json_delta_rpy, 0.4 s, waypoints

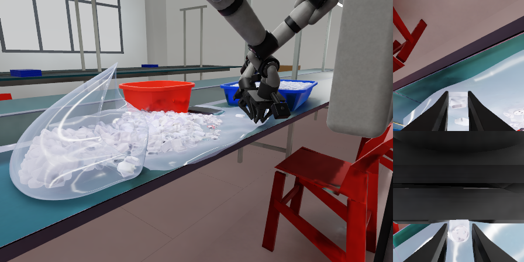R 308 -179 23, -51 35 -78, 56 83 0, 26. L 287 -165 16, 31 -21 -93, 55 83 0, 21. Camera -100 601 213, 62 -73 -27, -76 -65 0

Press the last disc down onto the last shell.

{"right": {"position": {"x": -3.3, "y": 2.7, "z": 8.8}, "rotation": {"roll": 0.2, "pitch": 0.0, "yaw": 0.2}, "grip": 0.03}, "left": {"grip": 0.15}}
